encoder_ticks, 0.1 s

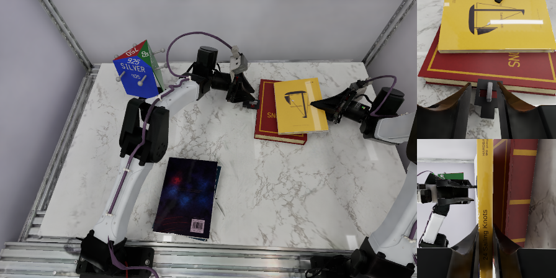R joints -18 133 70 39 -66 61, 490 -277 65, 62 77 -16, -1 -19 -98, 14. L joints -23 156 130 -5 67 28, 522 -70 78, -4 -98 -19, -100 4 2, 32. Camera -3 24 704, 48 7 -87, 5 -100 -5
1848,3565,2840,2492,1294,2737,14,1792,3820,3522,1996,2816,2367,32

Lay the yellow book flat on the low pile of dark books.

1843,3533,2841,2522,1264,2777,0,1789,3812,3508,2006,2831,2377,32
